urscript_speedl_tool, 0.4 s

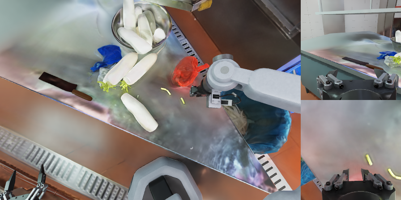R 211 718 251, -5 99 12, -100 -5 2, 30. L -410 574 -60, -20 27 94, 98 -1 22, 90. Camera 770, 0 95 30, 100 0 0

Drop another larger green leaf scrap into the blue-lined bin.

speedl(in_tool([0.004, 0.054, 0.013, -0.03, -0.06, -0.48]), a=5) # right
rq_move(164) # right
speedl(in_tool([0.000, 0.000, 0.000, 0.00, 0.00, 0.00]), a=5) # left
rq_move(0) # left
